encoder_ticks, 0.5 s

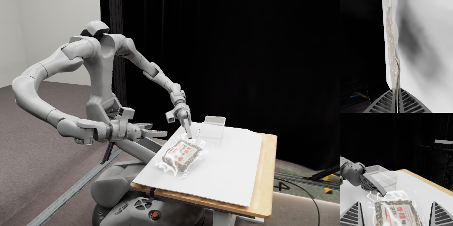R joints -131 -68 27 -96 59 12 59, 433 -279 213, 51 82 -24, 85 -53 -1, 99. L joints 68 53 46 -105 57 -20 -4, 517 -43 93, 47 -81 -35, -1 39 -92, 2. Camera 896 -1407 737, -32 88 -34, 94 34 0
555,1276,2356,950,2720,2187,2715,99,2820,2656,2575,854,2694,1815,2000,2

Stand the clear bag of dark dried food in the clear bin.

555,1276,2356,950,2720,2187,2715,100,2694,2670,2513,619,2663,1835,1609,0
